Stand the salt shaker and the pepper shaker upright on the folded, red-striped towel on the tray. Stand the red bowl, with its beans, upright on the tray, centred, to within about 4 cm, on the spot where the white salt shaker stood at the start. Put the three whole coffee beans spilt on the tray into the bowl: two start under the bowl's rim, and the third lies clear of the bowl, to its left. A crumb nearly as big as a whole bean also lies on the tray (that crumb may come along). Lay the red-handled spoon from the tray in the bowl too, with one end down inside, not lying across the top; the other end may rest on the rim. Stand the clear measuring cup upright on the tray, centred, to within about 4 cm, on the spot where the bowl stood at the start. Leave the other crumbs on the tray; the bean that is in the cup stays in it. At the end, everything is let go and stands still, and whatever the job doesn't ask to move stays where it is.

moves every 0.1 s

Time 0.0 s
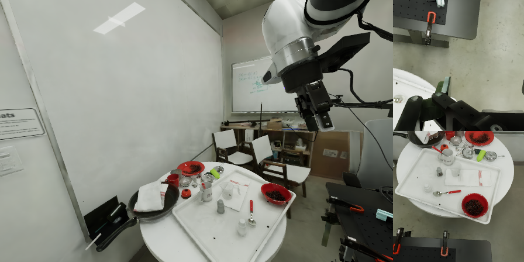C515 R572530325517592465456475414084e670446310

R497511505501500501500
R495522510502500501500
R490545521504499502500
R486563530506498503500
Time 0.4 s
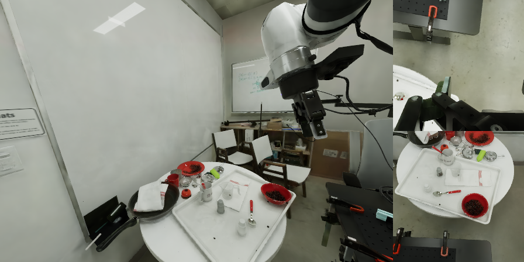C515 R570537327515593467456477413084e668446311

R484575536507498503495
R484579539507498503495
R484579541507497503494
R484578541507497503500
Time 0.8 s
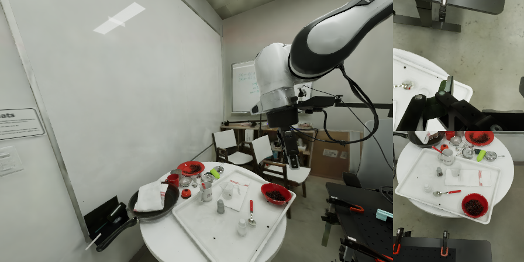C515 R564560337512596474458481411078e657446315

R483577541507497503500
R483577541507497503500
R482578541507497503495
R482578541507497503495
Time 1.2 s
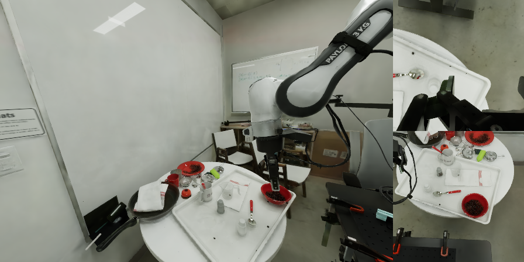C515 R559583348509598481460486410074e641448323

R482579541507498503494
R481579541507498503500
R479579542507497503500
R477579543507497503500
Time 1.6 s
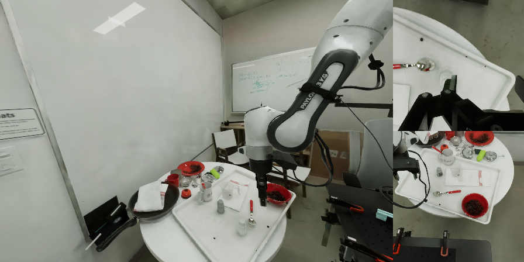C515 R556606358505599489461492408070e624456332

R475580544507497503500
R475581544507497503500
R476576541507497503494
R478570538506497503494
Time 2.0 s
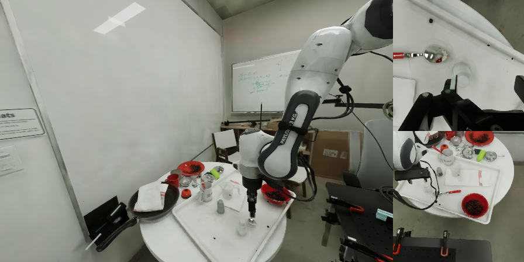C515 R551628368503600496462497408066e608470341

R481553530505497503495
R484538524504497502500
R487521517503498502500
R490509512502498501500
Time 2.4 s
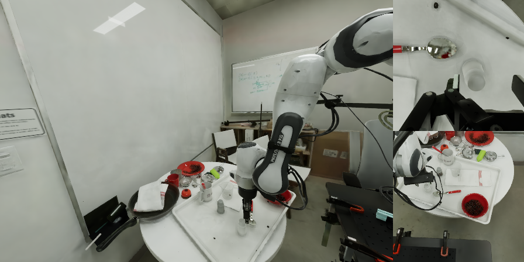C515 R548640373501600499463499407064e600480345

R492502509
R494499508
R496499507
R498500506
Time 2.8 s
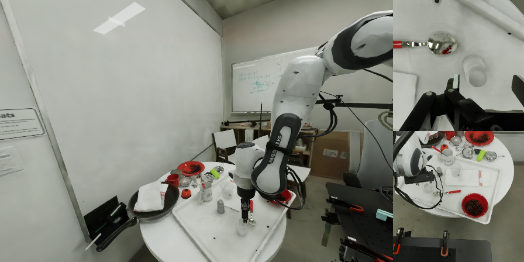C515 R546640374501600499463499407064e600481345

R499501505
R499501503
hold
hold
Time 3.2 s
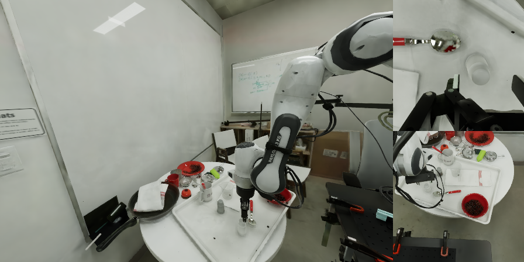C515 R546640375501600500464500407064e599481346

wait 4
R500505500
R500511500
R498523501
R497534502
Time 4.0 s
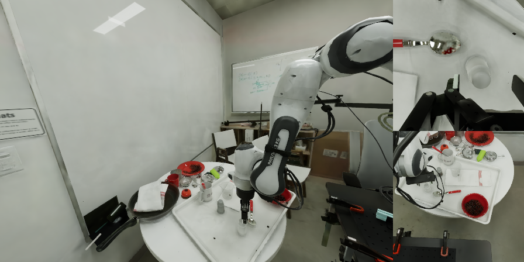C515 R546643375502600500464500407064e598484346

R495541503
R494544503
R493538503
R493531503
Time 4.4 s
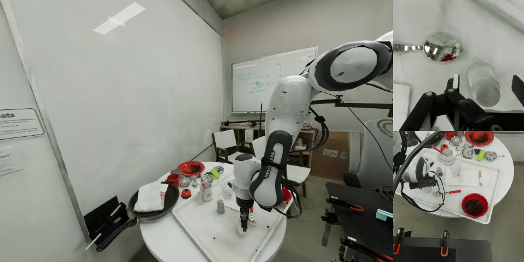C515 R546655376502600500465501406064e594492348

R493521502
R493513502
R494506501
R495502500
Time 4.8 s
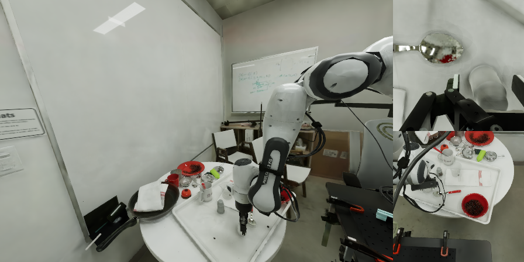C515 R546659376502600500465501406064e592497349

R496500500
R497500500
R498500499500501502460
R498500499500501502460
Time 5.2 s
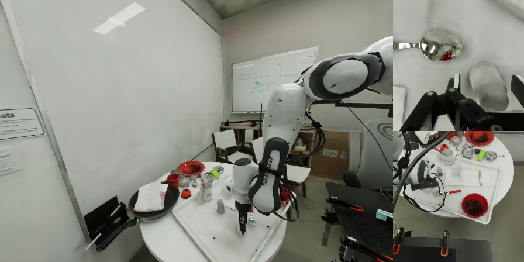C515 R545659377502600500465501406062e592497349

R499500498499501501460
R500500498499501501460
R501500498499501501460
R501500499499501501463
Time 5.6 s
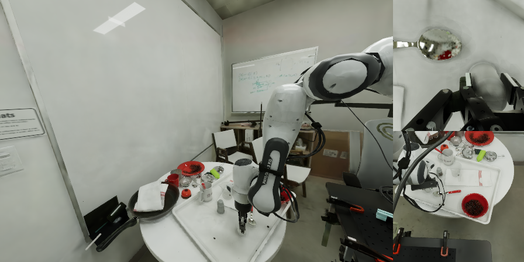C515 R544659376501600500465500406037e592497349

R502500499500501500463
R502500499500500500463
R502500499
R502500499
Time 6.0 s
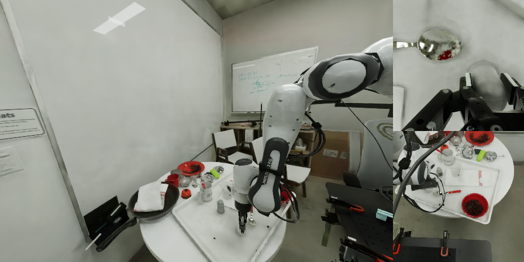C515 R544659376500600500464500407037e592497350

R502500499
R502500499
R502500499
R502500499
R502500499
R501491499
R499482500
R500467506
R500454512
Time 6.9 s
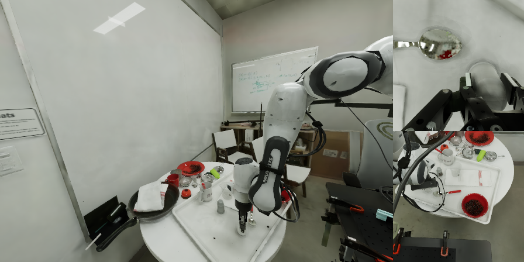C515 R544657377499600500464500407037e593495350

R510453527
R521458541
R533470555
R541481563
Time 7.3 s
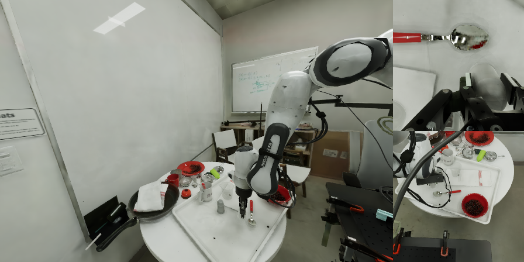C515 R549648388499600501464501407037e599489354

R543488567
R542491567
R538492566
R534492566
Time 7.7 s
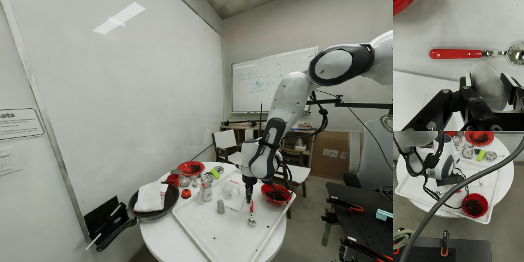C515 R564647408499600501463501407037e607488364

R529493567499500499490
R527495568
R516500568499504499490
R507504567499508499490
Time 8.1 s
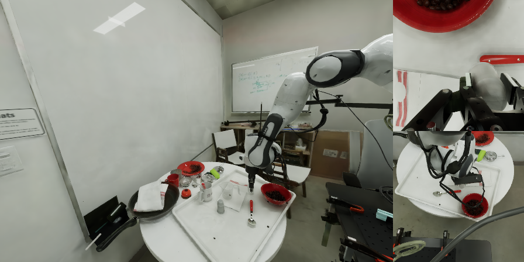C515 R573645425500600501461500408037e614489371

R490509566499514499490
R478513565499519499490
R468518562499523499490
R463522560500525499490
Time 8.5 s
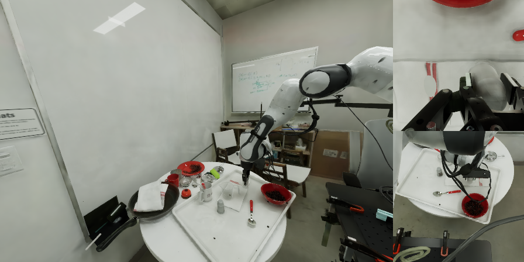C515 R571646442499600500447499415037e614497376

R471527545500519499490
R480530531500512498490
R488527519500507498490
R493521513501504498490
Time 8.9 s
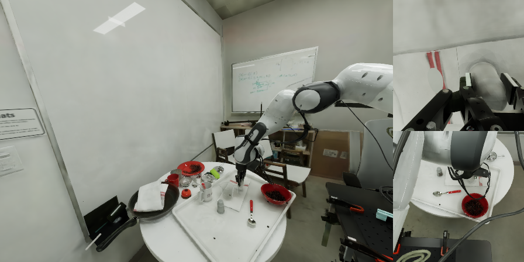C515 R565655450498600499436498424037e612510379

R494512512501503498490
R495504511501502498490
R495499511501502498490
R496498510501502498490
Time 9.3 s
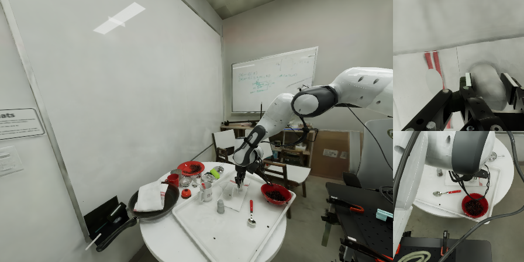C515 R564658451498600499435498424037e611514380

R497499509501502498524
R497498508501502498524
R497499507500502498524
R498499504500501498518
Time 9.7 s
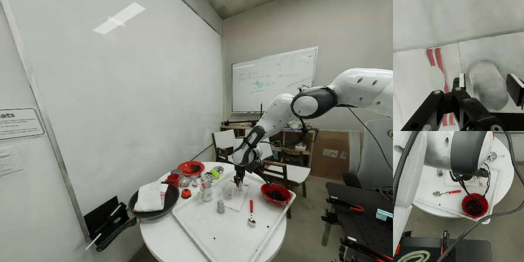C515 R564657452500600500434499425055e611515380

R499500503500501499509
hold
R502501500
R502500500
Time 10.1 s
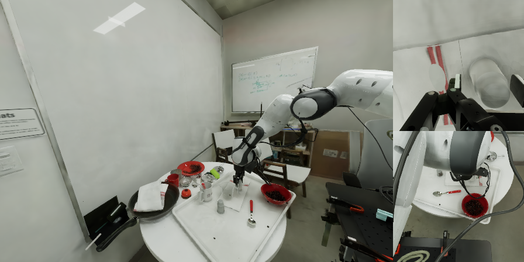C515 R563657453500600500433500425060e610516379

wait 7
R501488500
R501477500
R503457496
R506440491501500499500
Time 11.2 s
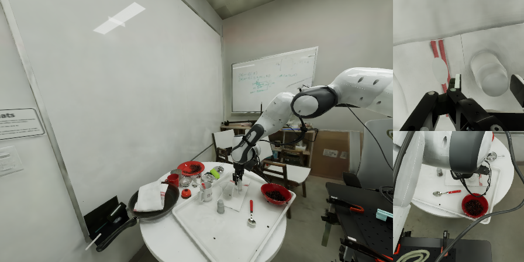C515 R562654454500600501434500425060e611514379

R517442475503500496495
R527449460505500493495
R539469440508500490490
R546486428511499489494
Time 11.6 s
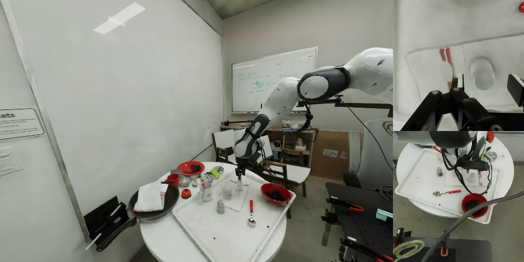C515 R567641450505600505434507425054e610499373

R551496421513499488489
R553499419514499488495
R553498421515500489489
R552496424515500490495
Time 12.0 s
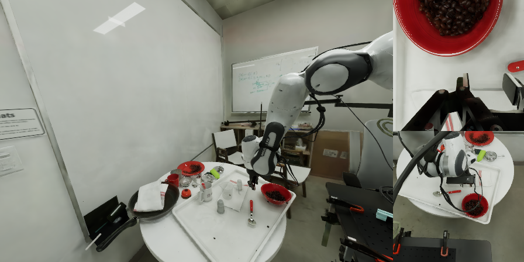C515 R582644427521596520438528427041e599490355

R547494432514500491489
R542493441513500493493
R531493458510499496495
R524495474508499498500
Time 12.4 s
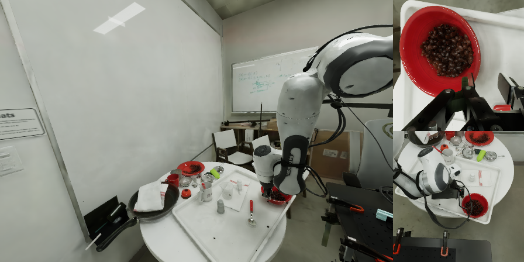C515 R593643408529591530441542431032e590489335

R516496489505500500500
R511497499503500501500
R506497504
R504497505
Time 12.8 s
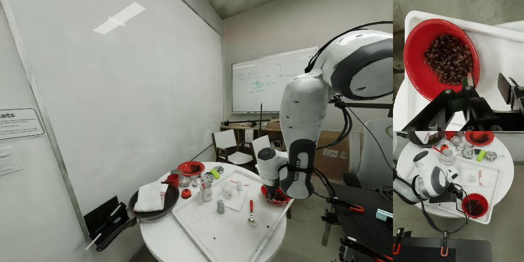C515 R595643406531590532442544432032e589490331

R503497503
R502498502
R503498501
R502499500
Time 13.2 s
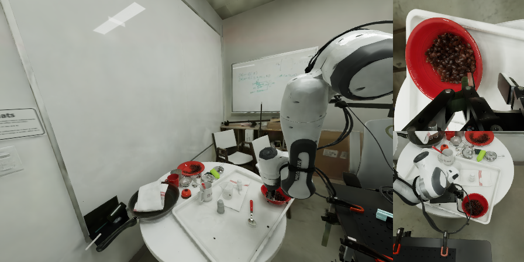C515 R596643407530590533442544432032e589490331

hold
hold
hold
hold
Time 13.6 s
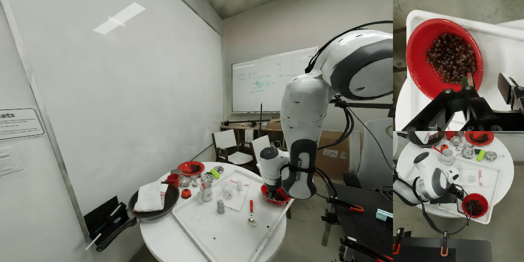C515 R596643407529590533441544433032e589490331

hold
R500505502
R501511504
R503522508
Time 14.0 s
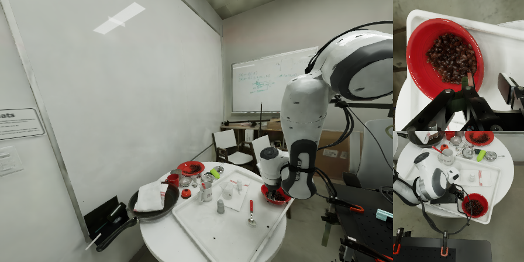C515 R597643407529590533441544432032e589491332

R505533513
R505536514
R504536515
R501528512
